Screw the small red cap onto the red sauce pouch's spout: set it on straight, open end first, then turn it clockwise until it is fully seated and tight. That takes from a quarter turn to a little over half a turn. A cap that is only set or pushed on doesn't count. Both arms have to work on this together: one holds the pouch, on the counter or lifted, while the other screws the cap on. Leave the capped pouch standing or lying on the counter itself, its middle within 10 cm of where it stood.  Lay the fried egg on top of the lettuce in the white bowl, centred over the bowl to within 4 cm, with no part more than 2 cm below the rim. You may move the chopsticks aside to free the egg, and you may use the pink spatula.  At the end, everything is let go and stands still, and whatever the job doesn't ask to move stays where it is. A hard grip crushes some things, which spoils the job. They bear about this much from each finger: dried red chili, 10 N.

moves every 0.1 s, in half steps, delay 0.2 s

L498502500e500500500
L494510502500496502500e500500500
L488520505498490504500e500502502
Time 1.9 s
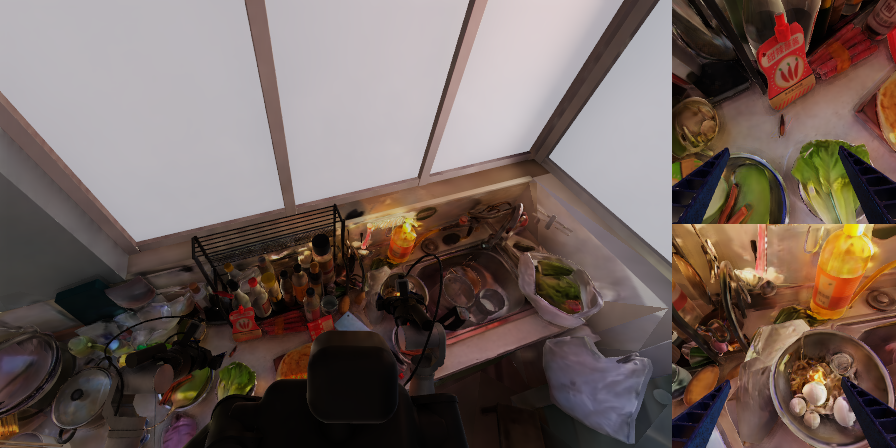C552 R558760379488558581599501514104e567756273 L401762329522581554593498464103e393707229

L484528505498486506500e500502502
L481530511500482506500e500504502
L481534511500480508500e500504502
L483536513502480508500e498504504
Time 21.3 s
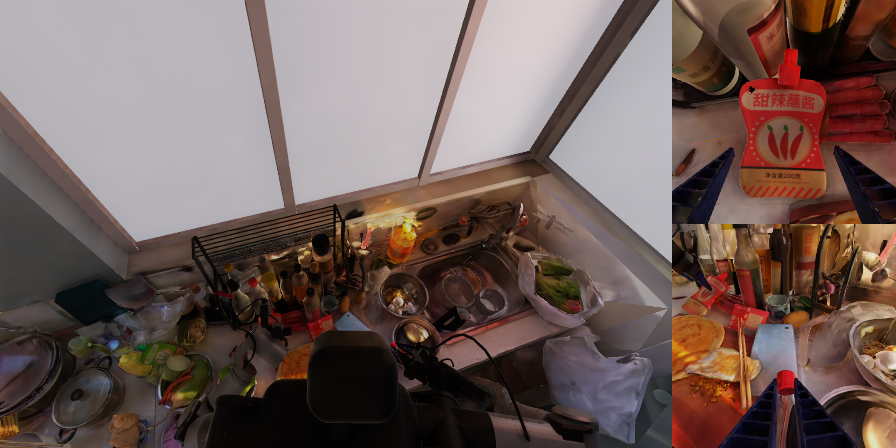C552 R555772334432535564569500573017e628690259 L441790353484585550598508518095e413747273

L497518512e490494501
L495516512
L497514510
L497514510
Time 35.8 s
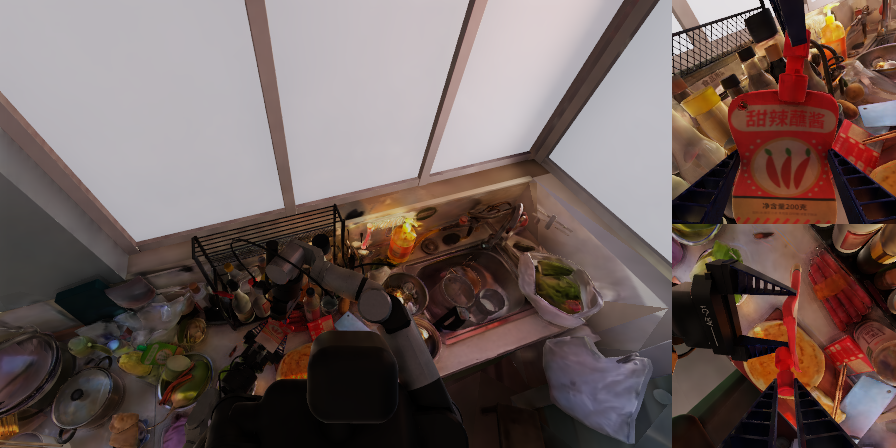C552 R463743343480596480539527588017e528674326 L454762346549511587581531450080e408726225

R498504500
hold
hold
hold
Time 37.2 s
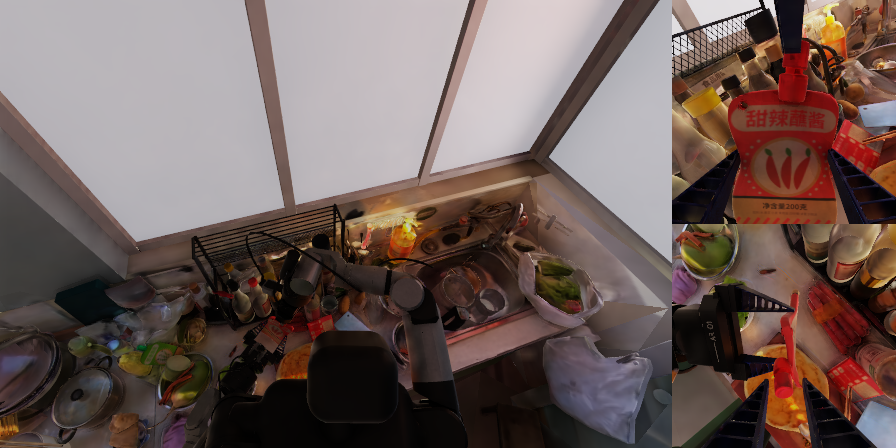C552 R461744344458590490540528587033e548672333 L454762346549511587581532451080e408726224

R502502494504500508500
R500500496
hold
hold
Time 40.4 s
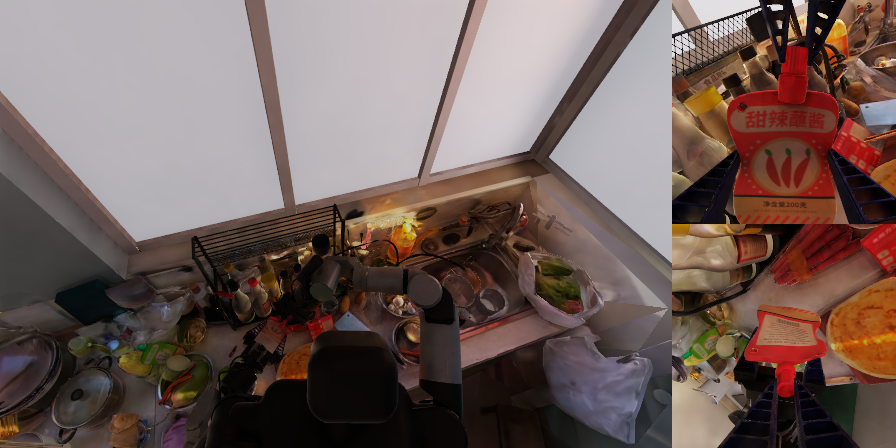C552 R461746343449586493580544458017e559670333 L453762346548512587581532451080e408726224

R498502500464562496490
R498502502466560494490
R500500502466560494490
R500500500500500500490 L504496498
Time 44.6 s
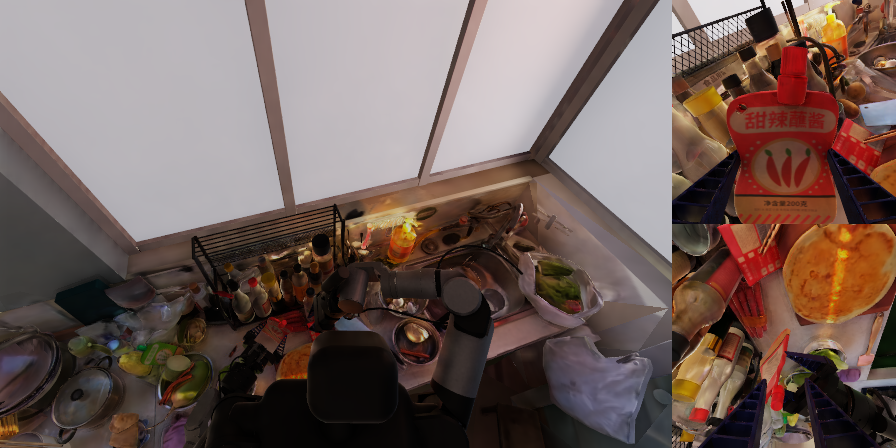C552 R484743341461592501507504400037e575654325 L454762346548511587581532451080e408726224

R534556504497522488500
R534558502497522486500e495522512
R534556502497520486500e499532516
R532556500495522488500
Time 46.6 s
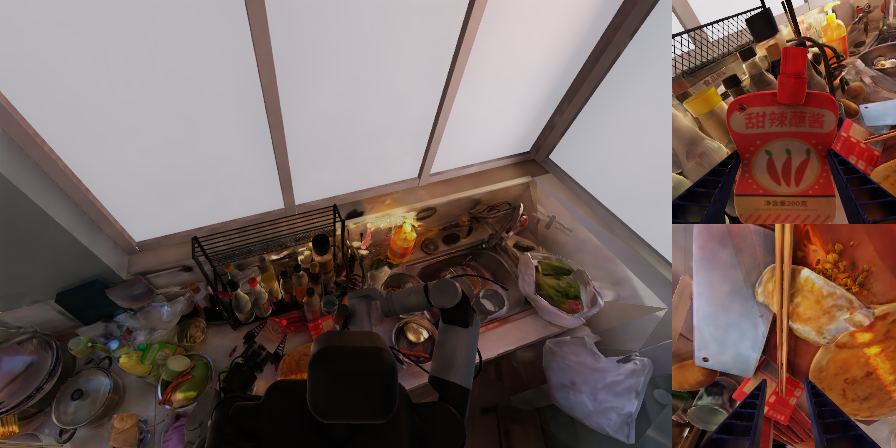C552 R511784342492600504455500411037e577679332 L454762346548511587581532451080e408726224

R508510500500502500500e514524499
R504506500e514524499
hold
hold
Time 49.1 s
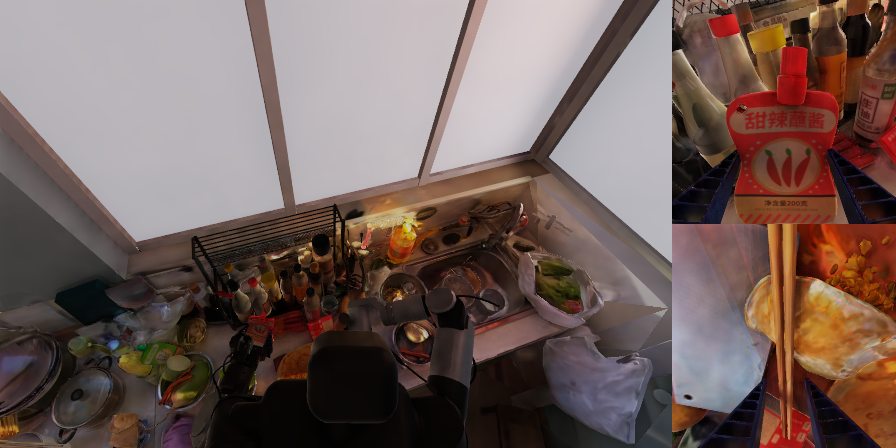C552 R512798342492600505452500412037e579694332 L436770350517522596597515479080e416729221

R500500502500500500469 L478508507494486496490
R500500500500502500481 L478508507494486496490
R500500500498502500495 L482506507496488494490
L480508505496488494490
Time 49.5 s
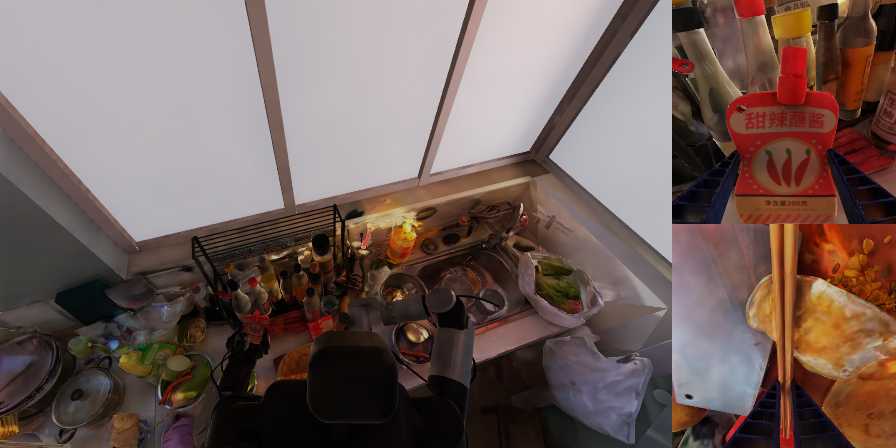C552 R512798343492600505451500413011e579694332 L431772352508526596599511489080e417731221

L478510505494488496490
R500496498 L478510507494488496490
R500492498 L480506507496488496490
R500480500 L478506507496486496490
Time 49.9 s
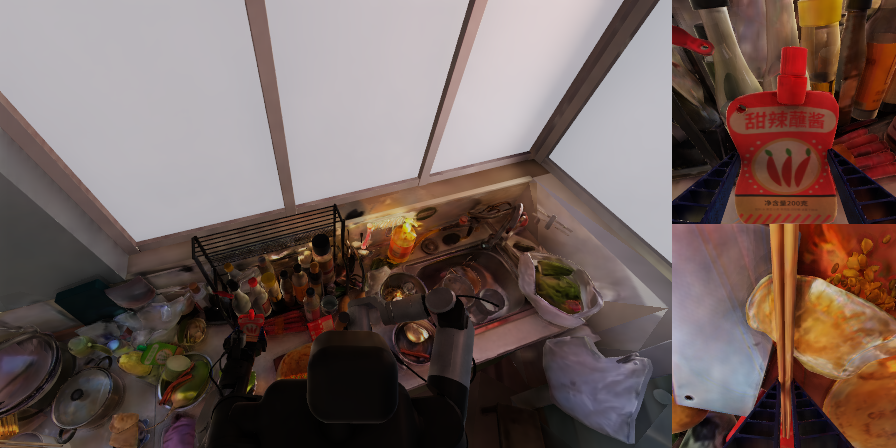C552 R512798343492600504451500413011e579694332 L426774353501529596600507497080e418733222

R500470502 L478508507494486494490
R498480502 L490502505498494496490
R502484504500496500490 L488502505498494498490
R506484506 L482506505496490498490
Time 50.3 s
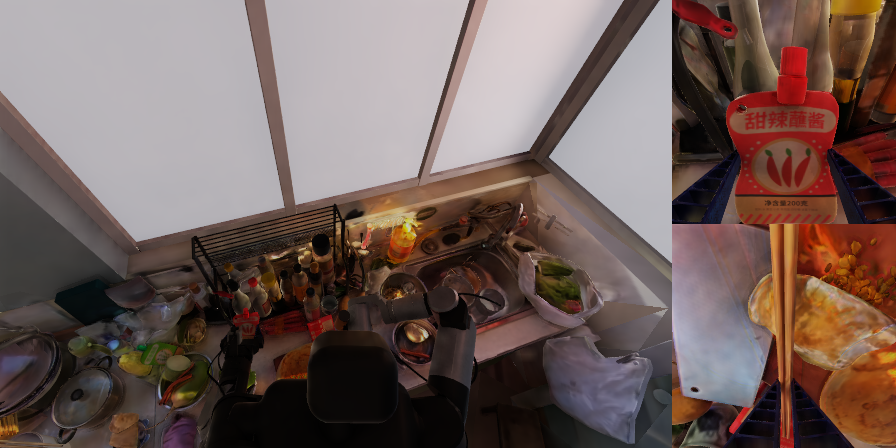C552 R512794343492600504451500413011e579692332 L422776354493533594600503506080e419735224

R509486516502494500490 L478508507494486496490
R513494519500490500490 L480508507496488496490
R515498523500490500490 L483508511498492496490
R513500525500490500490 L487512511498494498490
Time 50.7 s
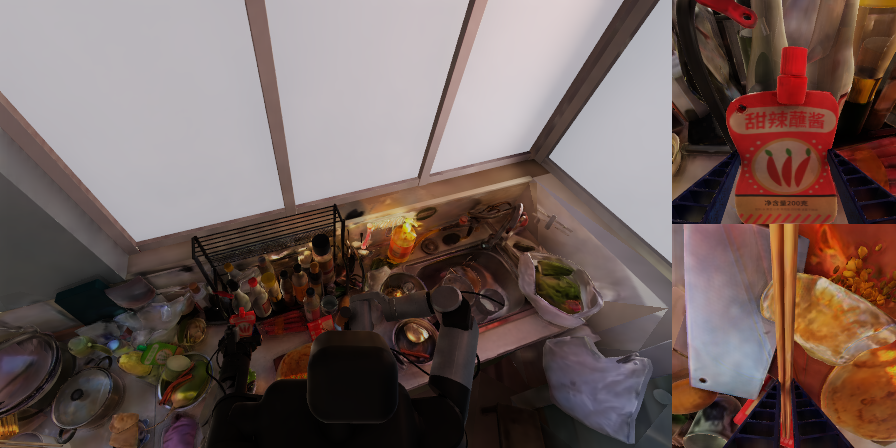C552 R514792344492600504455500411011e581690332 L418778355487536592599501514080e420737226

R509502514 L494506508
R509502514500496500490 L498506508
R511502515500494500490 L497510510
R511502517500494500490 L497510510
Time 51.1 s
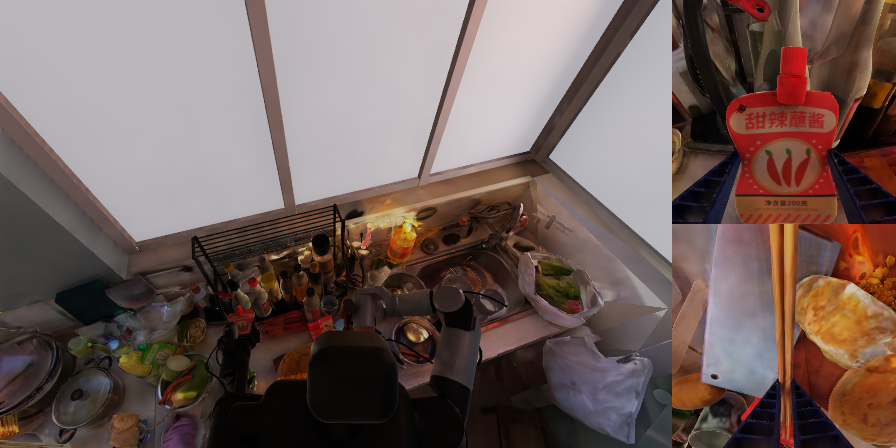C552 R516792348492600503461500408011e582689331 L416780356484537591598499517080e420739228

R509502514500496500490 L499510510
R509502512500496502490 L501508510
R509502512498496502490 L502508508
R507502510498496500490 L502506508
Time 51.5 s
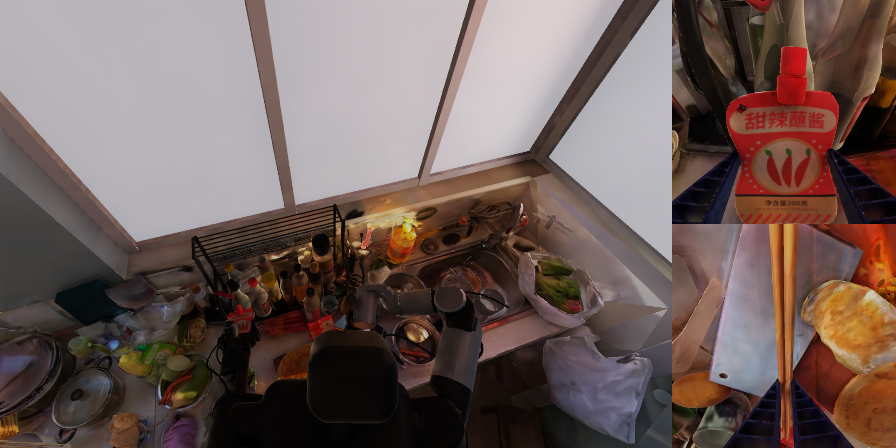C552 R517792351492600504466501406011e583689331 L415782358484538591598500518080e420741230

R505504510 L502506506
R504504508 L502504506
R504506506 L502504504
R504504506 L502504504
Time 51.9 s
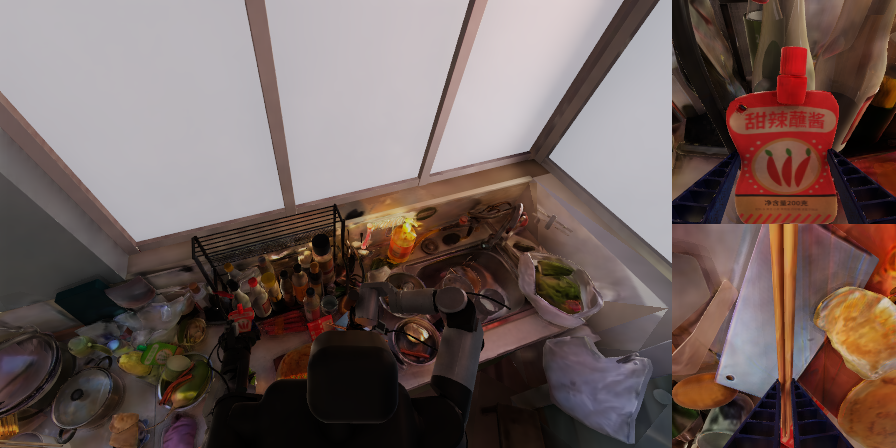C552 R519793353492600503468500405011e583690331 L415783360484538591598500518079e420742231

R504504504500498500490 L502504504
R502504504 L502502504
R502504504 L502500504
R502506502 L502502502
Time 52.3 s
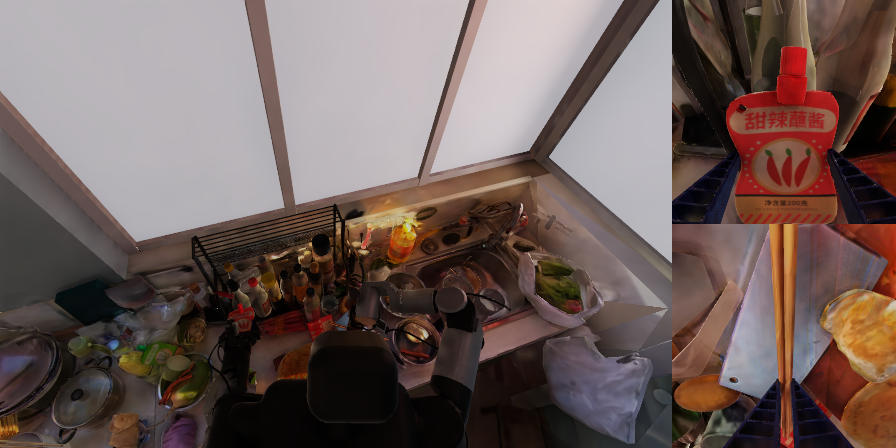C552 R520794354492600503469500405011e584690331 L415784360484538591598500518079e421742232

R502506502
R504506502 L502502502
R504506504 L502502504
R504506504 L502502502
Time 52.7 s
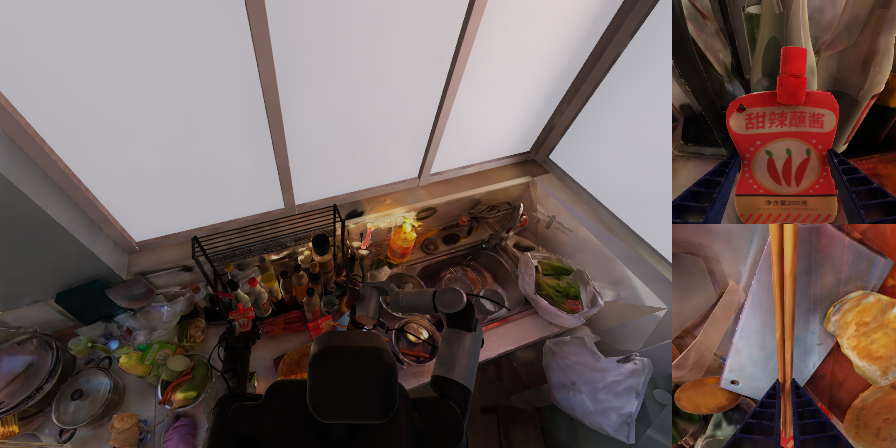C552 R520795354492600503469500405011e583691331 L414785361484538591598500518079e421742233

R502506504 L502502502
R502504502
R502504500
R502504502 L504500502
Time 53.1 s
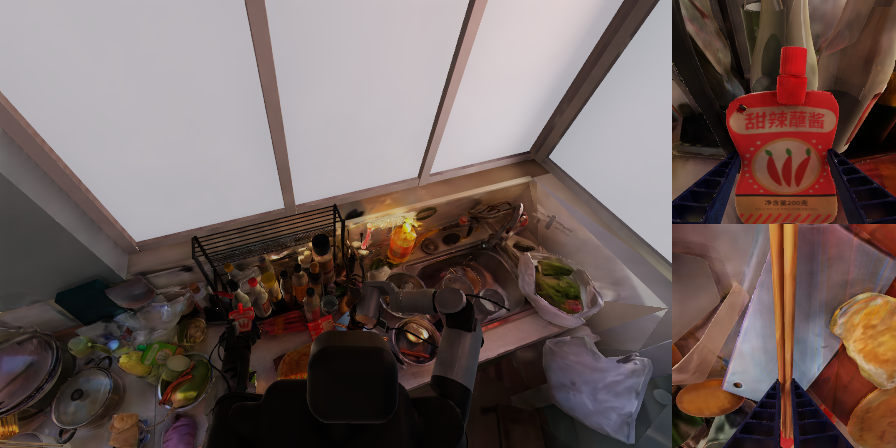C552 R520795355492600503469500405011e583691331 L414785361484538591598500518079e421743233

R504506504 L502502502
R502504502
hold
hold
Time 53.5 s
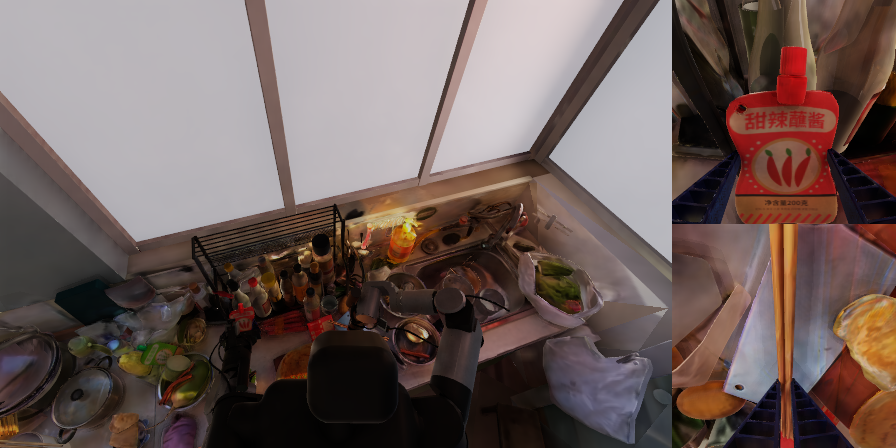C552 R521796356492600503469500405011e583692331 L415786361484537591598500517079e421743233

hold
R500504498
R500506500
R500510500
R500514502 L500502500
R502514500 L500502500500500500514
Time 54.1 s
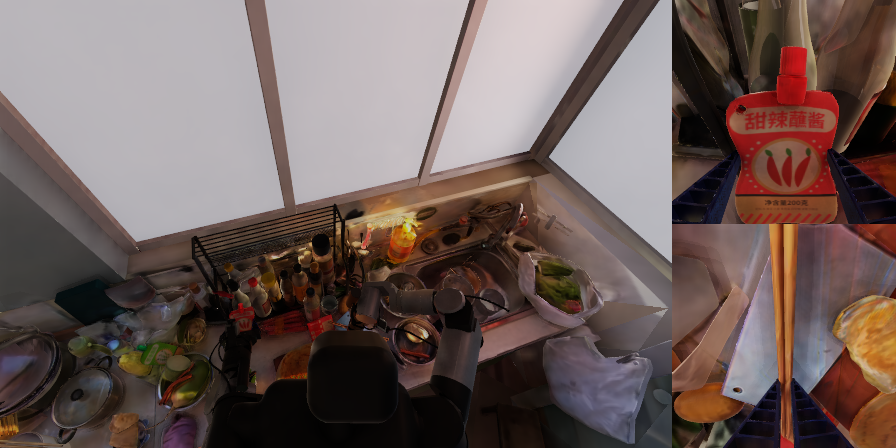C552 R521797355492600503469500405011e583692331 L415786361484537591598500517079e421743233

R502510500 L500502500500500500506
R500504500500500500515
R500502500500500500515
R500500502500500500513
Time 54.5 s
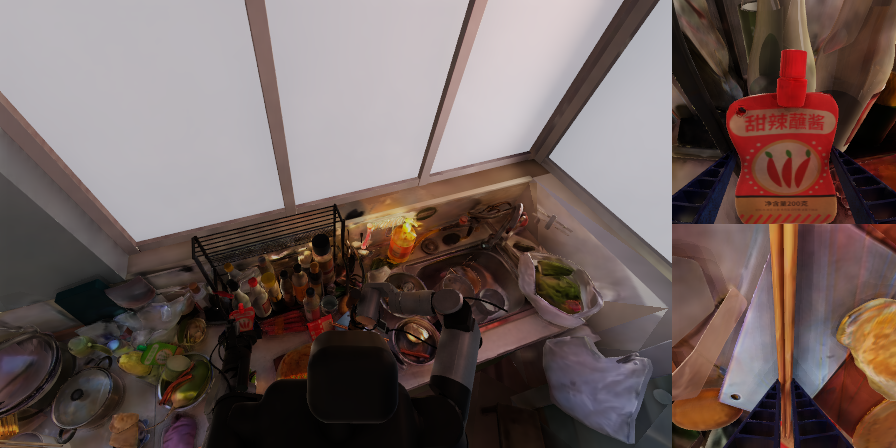C552 R521799355492600503469500405012e583694331 L415786361484537592599500517087e421743233

hold
hold
hold
hold
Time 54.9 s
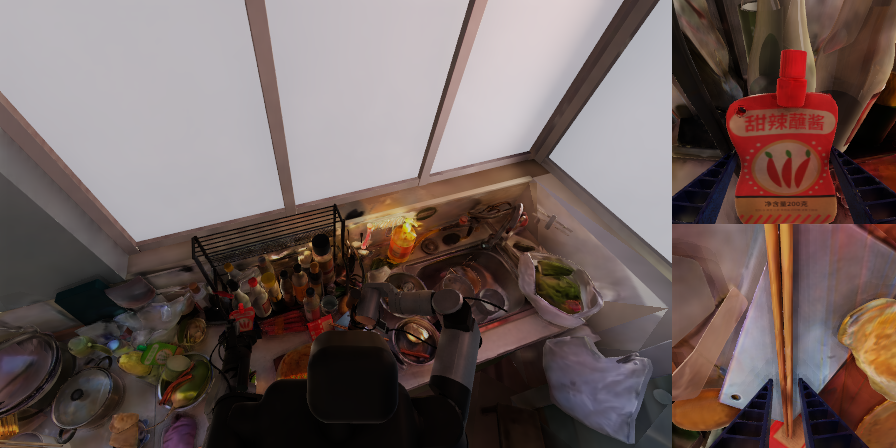C552 R521799355492600503469500405025e583694331 L415786361484537592599500517086e421743233

L500500498
R500498500
R500490500 L503494490
R500484500 L503488482
R500474500 L505480476
R500470500 L507474474
R506462500 L507468472494500500500
R512458501 L507464472490500499500
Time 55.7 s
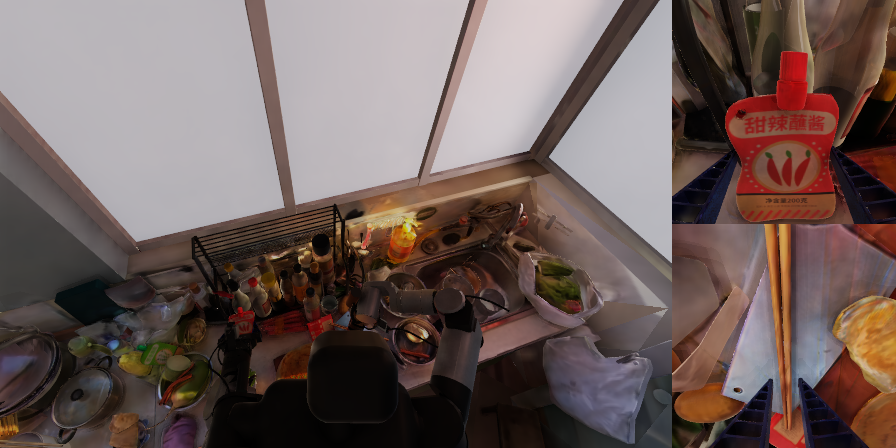C552 R521796355492600502469500405026e584691331 L415784357484538591598500518086e421741230

R522452501 L511454477486502497500
R528448499 L509454476480502495500
R524458501 L507456486484502499500
R514470501 L506468492490502499500
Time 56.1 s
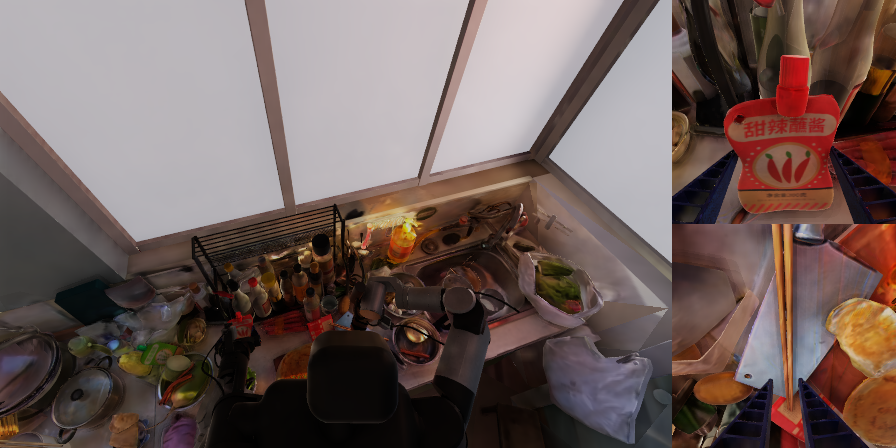C552 R524787355492600502469500405026e587686329 L416778351484548586598499519086e415735227

R506486498 L504482500
R502494498 L502488504
L502492504
L502494502
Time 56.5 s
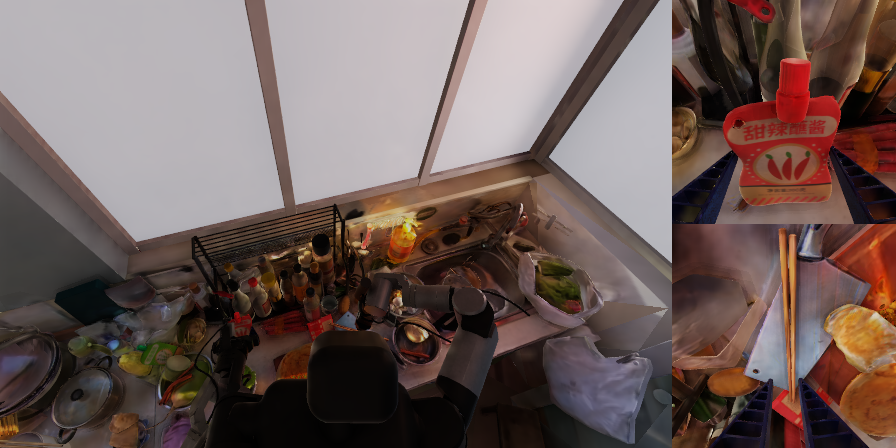C552 R527783355492600503469500405026e591683328 L417774349485554583598500518086e408730229

L502492504
L504494504
L502496502
hold
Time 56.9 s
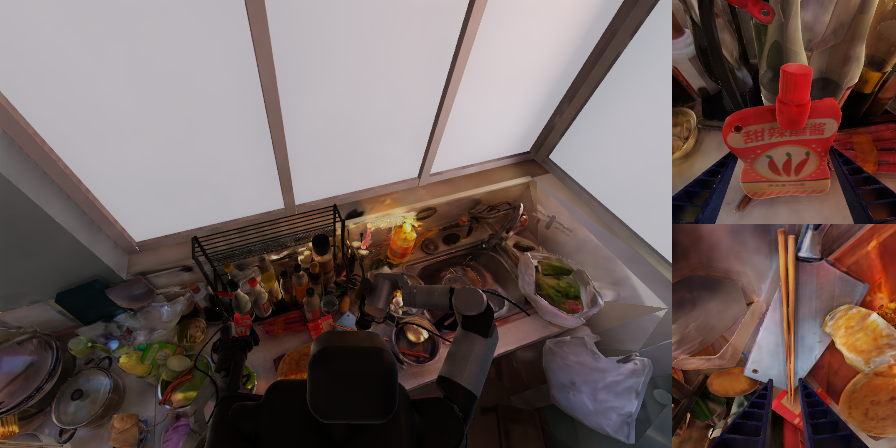C552 R527782355492600502469500405026e591683328 L417774349485554583598500518086e408730229

hold
hold
hold
R512492503
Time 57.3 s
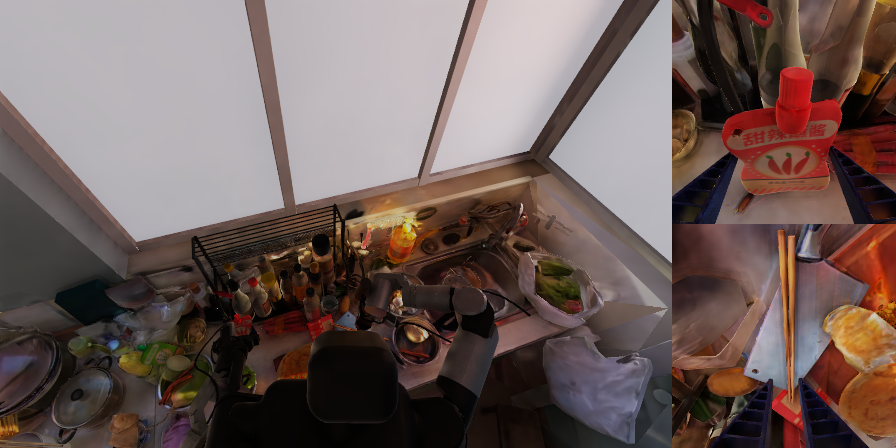C552 R527782355492600502469500405026e591683327 L417774349485553583598500518086e407730229

R522484505
R544468508
R558456509
R569448514
R569446514
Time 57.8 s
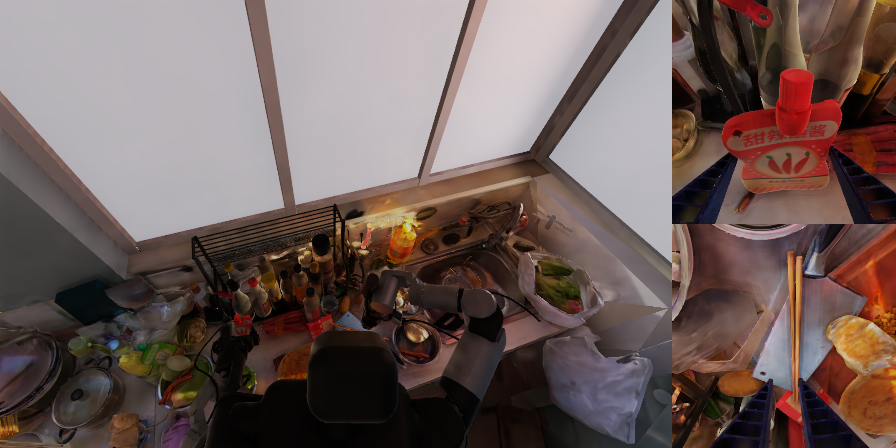C552 R534778356492600502469500405026e596680324 L417774349485553583598500518086e407730229

R573446514
R573444514
R571446516
R567450517
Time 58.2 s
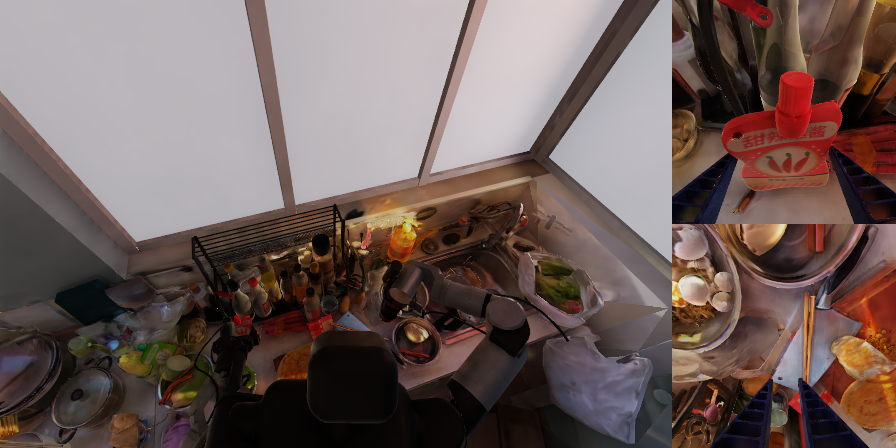C552 R549767359492600502470500405026e605674316 L417774349485553583598500518086e407730229

R549464513
R534474510
R514488503
R504496502
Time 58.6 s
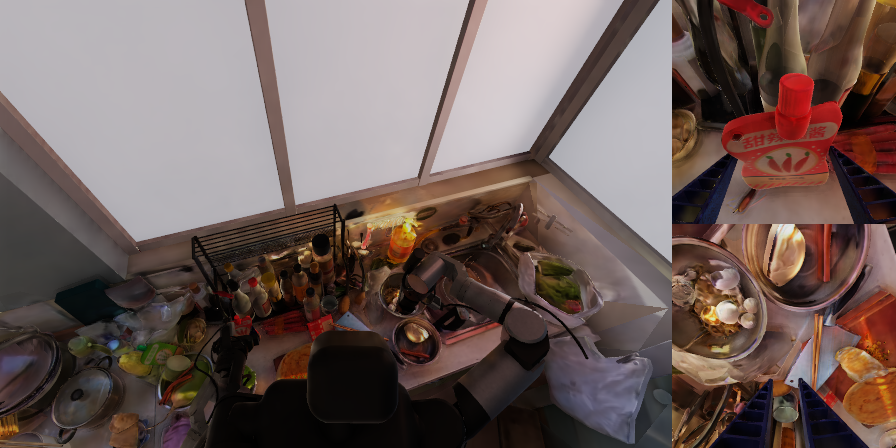C552 R561758361492600502469500405026e610671310 L417774349485553583598500518086e407730229

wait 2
L500502502
L500504504
L500512508500504502500
L499516512
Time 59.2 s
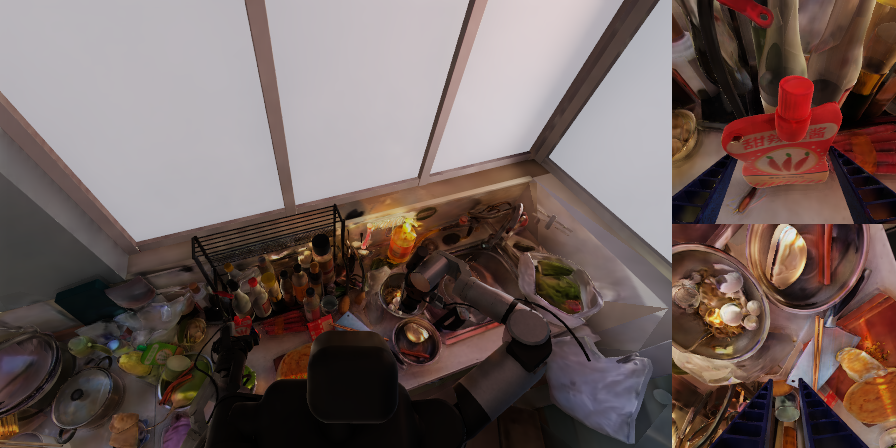C552 R562757361492600503469500405026e611670309 L417774349485553583598500518086e407730230

L499520514500504502500
L499520514500506500500
L499522512
L497520510498504502500
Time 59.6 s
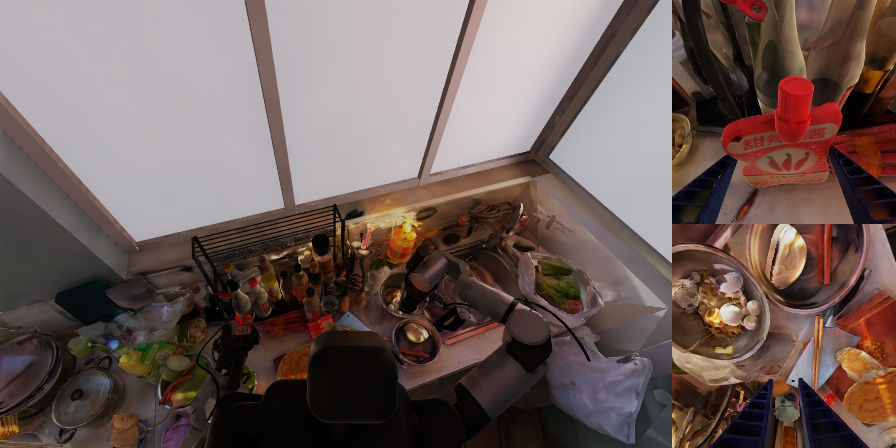C552 R562757361492600503469500405026e611670309 L417777352487553584599500515086e407731231

L500518508
L500516506
L502514504
L502512504
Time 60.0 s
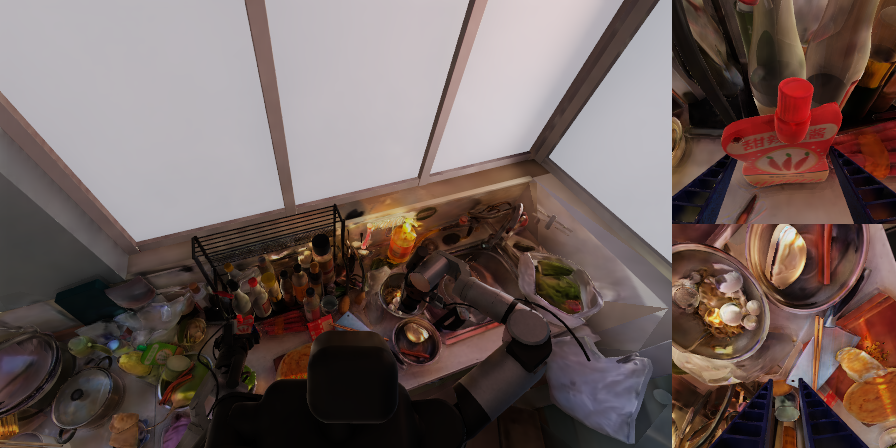C552 R562757361492600503469500405026e611670309 L416780353489553584599501512086e406732233

L500510504
L500506504
L500504506
L499504510
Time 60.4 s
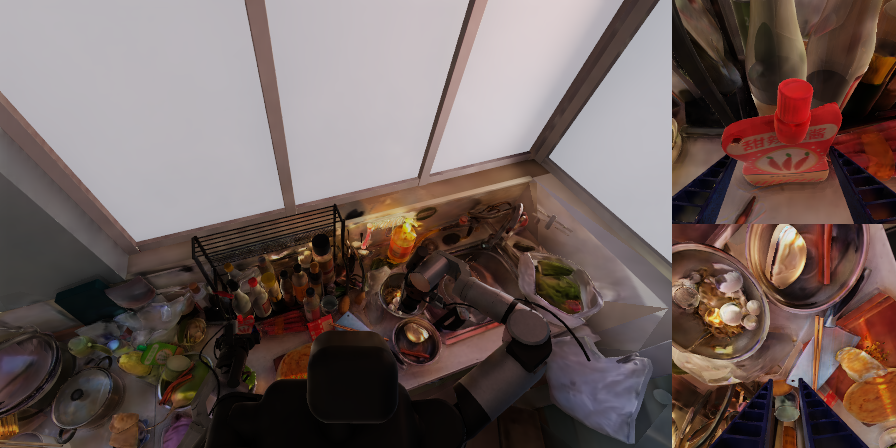C552 R562757361492600503469500405026e611670309 L416782354489554584599501512086e406733234

L497506512
L497506512
L500504508
L500506506
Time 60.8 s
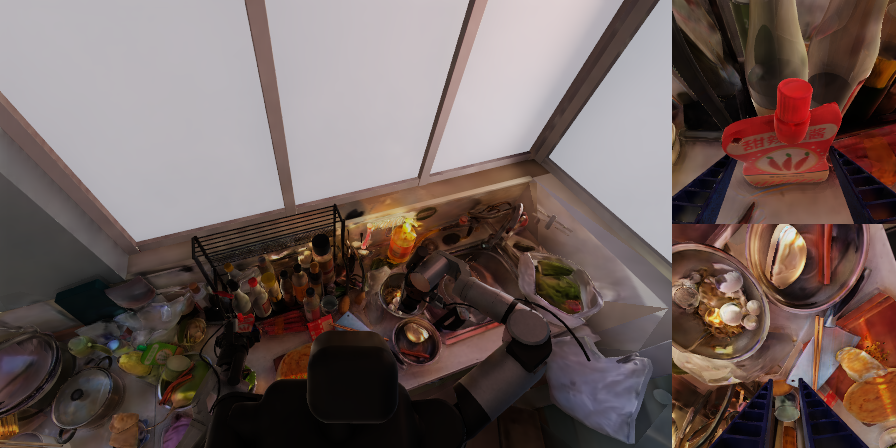C552 R562757361492600503469500405026e611670309 L416783356489553584599501512086e406734235

L498506508
L498506508
L500506504
L500506504
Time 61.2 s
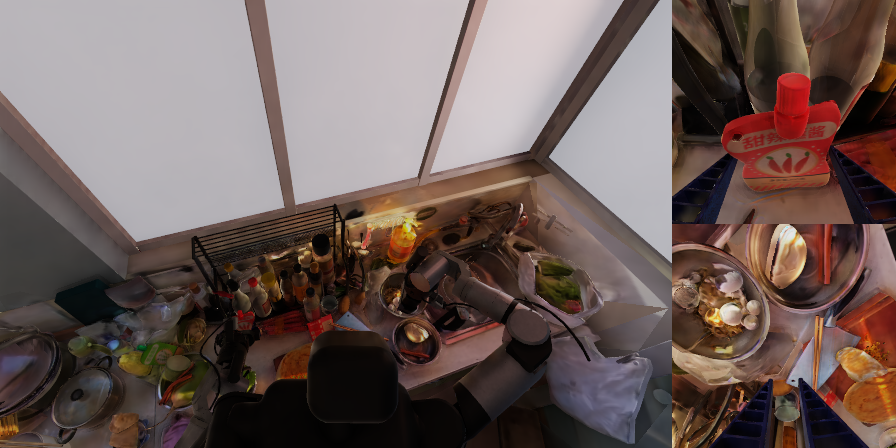C552 R562757361492600503469500405026e611670309 L416783358489553584599501512086e406734237

L500506504
L498508504
L498508502
L498508502
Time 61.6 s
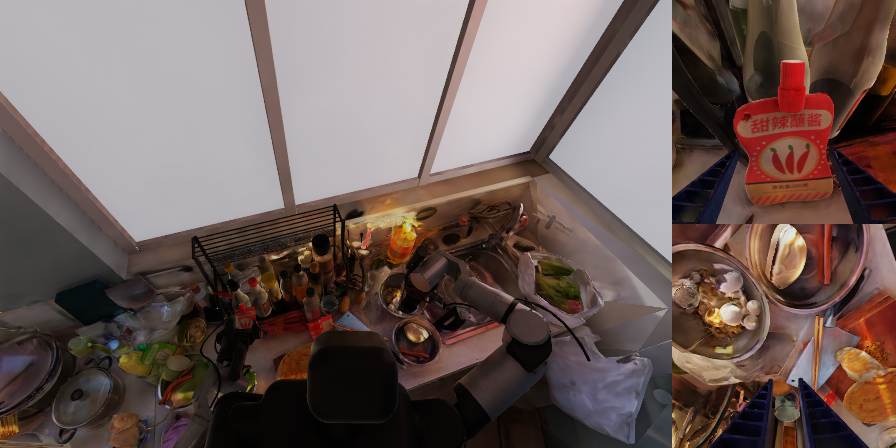C552 R562757361492600503469500405026e611670309 L415783359489553584599501512085e405735238

L500508504
L500508504
L500506504
L500506504
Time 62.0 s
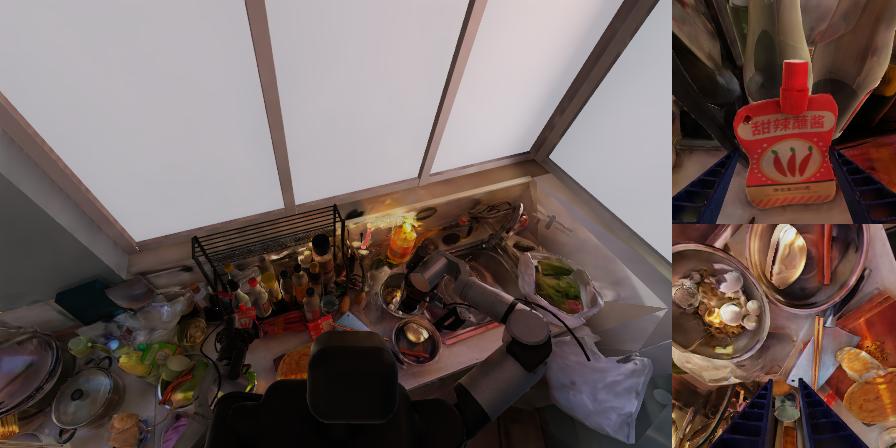C552 R562757361492600503469500405026e611670309 L415784360489553584599501512085e405735239

L500506502
L500508502
L500508504
L500506502
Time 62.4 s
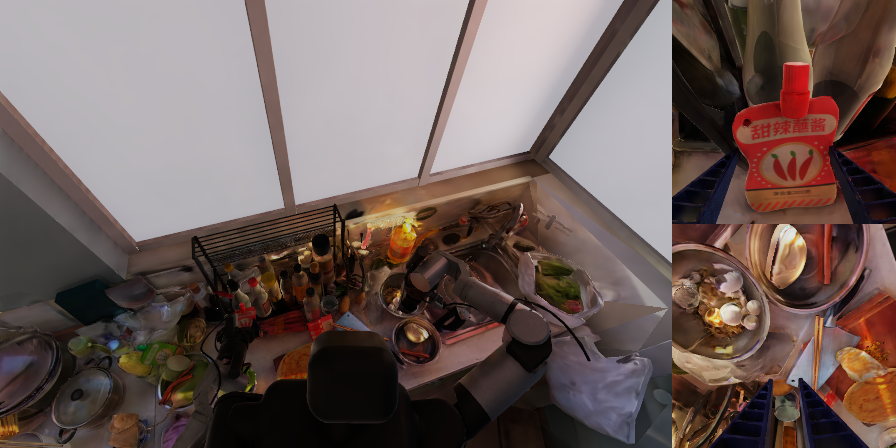C552 R562757361492600503469500405026e611670309 L415784361489553584599501512085e405735240

L500504500
L498504498
L498504498
L500504498
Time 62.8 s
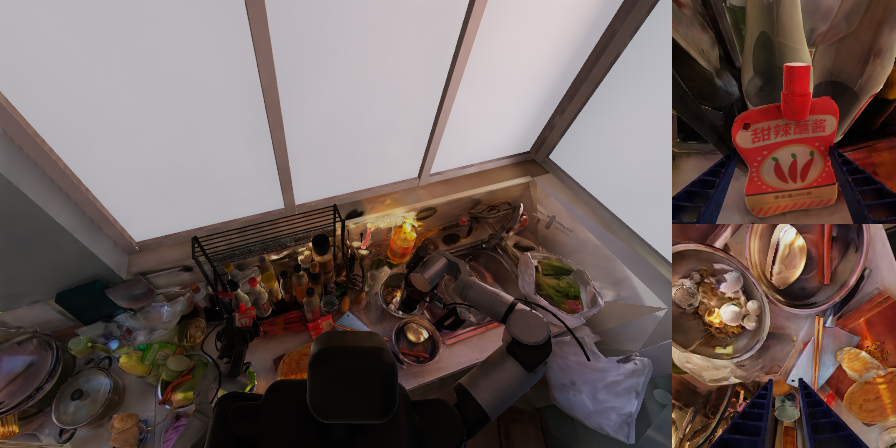C552 R562757361492600503469500405026e611670309 L415784361489553584599501512085e405736240

L498504498
L498504498
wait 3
L500500498
L500498496
L503496490500500500513
L503492486500500500513
L503488482502500500507
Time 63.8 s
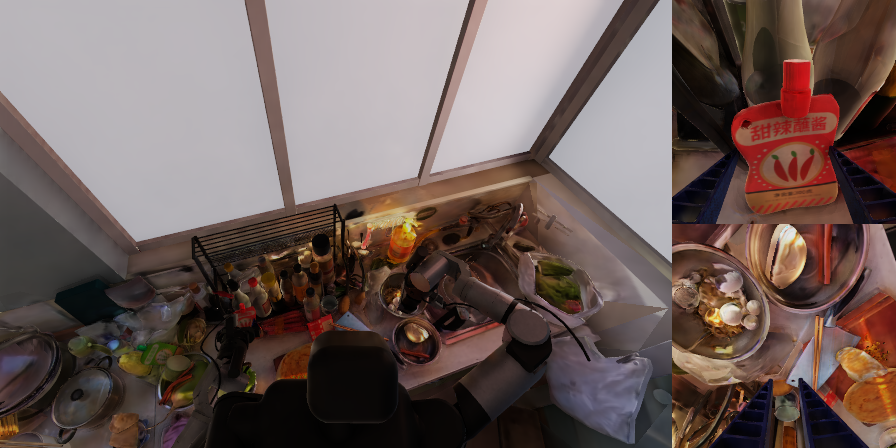C552 R562757361492600503469500405026e611670309 L415785360489554584599501512088e405735240

L503486480
L505486480
L505484480
L505488488
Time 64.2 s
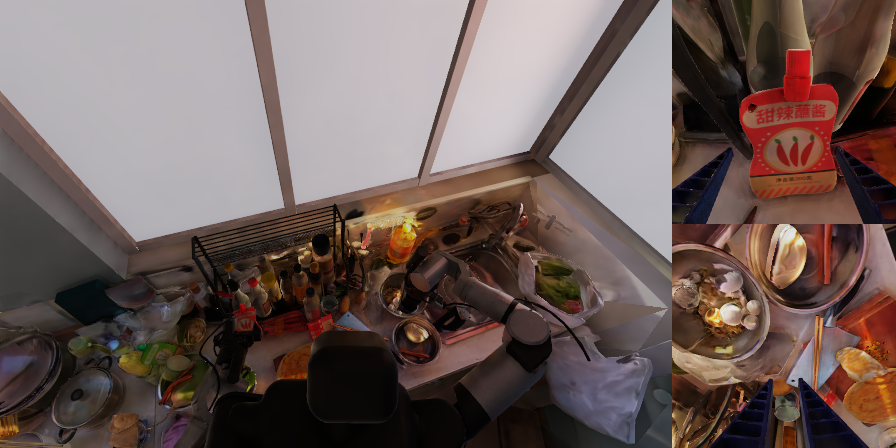C552 R562757361492600503469500405026e611670309 L415784356489554584599502512097e405733236

L505480486
L505470482
L505462478
L505458480
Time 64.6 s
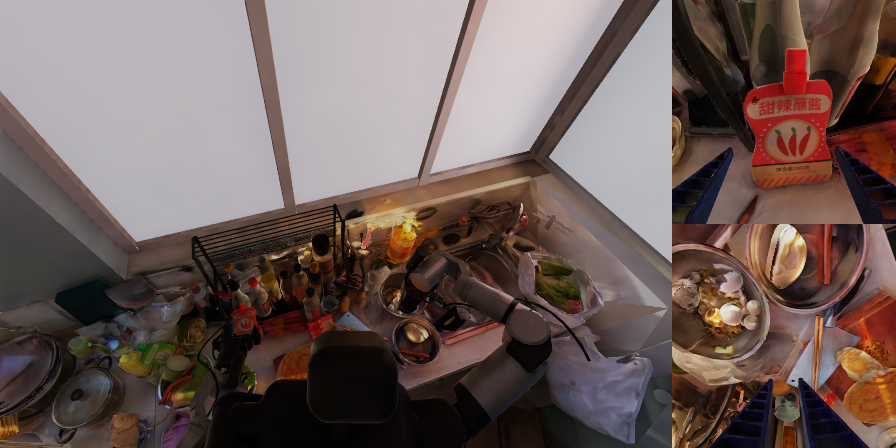C552 R562757361492600503469500405026e611670309 L416781353489554584599501512097e406731232

L505464486
L505474490
L502486496
L502492500
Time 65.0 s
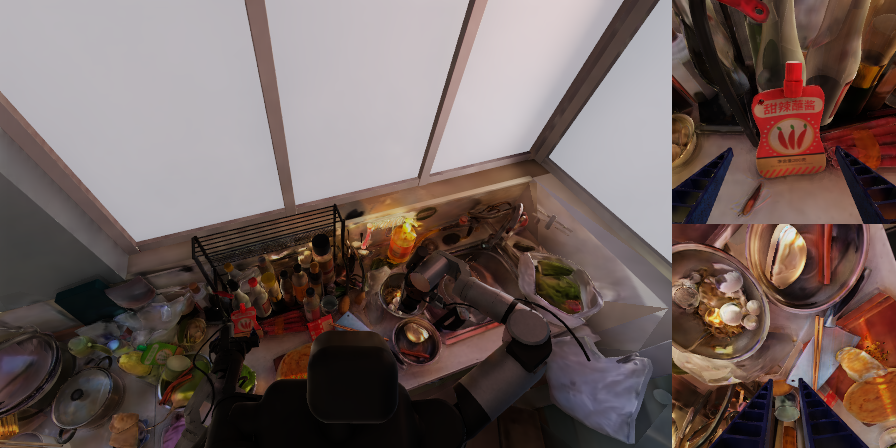C552 R562757361492600503469500405026e611670309 L416774349489553584599501512097e405727229

L502496502
L502496500
L502496500
L502496502
L502496502
L502496502
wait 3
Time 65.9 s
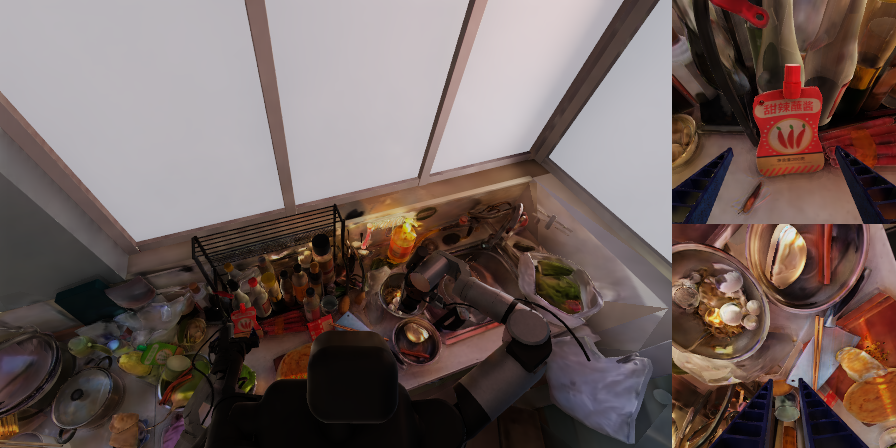C552 R562757361492600503469500405026e611670309 L416773348489553584599501512097e404726229

hold
L506500504498500498500e498504506
L525504511496504494500e493512522
L553506521492510492500e488520541
L579508528489516487500e483530563
L603504531485522485500e482532581
